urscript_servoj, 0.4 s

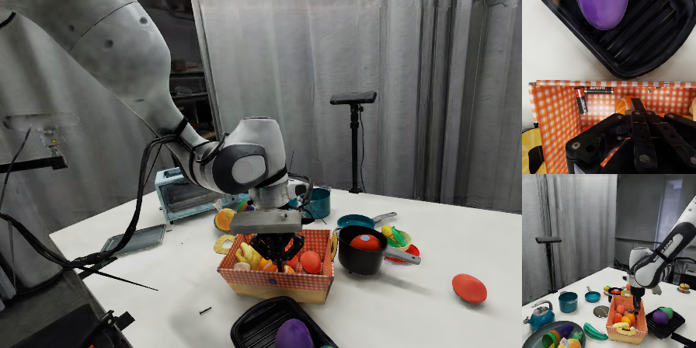R joints -22 22 6 -128 -10 149 -35, 513 -153 80, -5 -4 -100, -46 89 -2, 0. Camera 174 -476 471, 67 67 -31, 66 -73 -15
servoj([-0.3858, 0.3840, 0.1040, -2.2380, -0.1708, 2.5929, -0.6127])
rq_move(255)

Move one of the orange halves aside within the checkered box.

servoj([-0.3934, 0.4252, 0.1051, -2.2484, -0.1558, 2.6475, -0.6144])
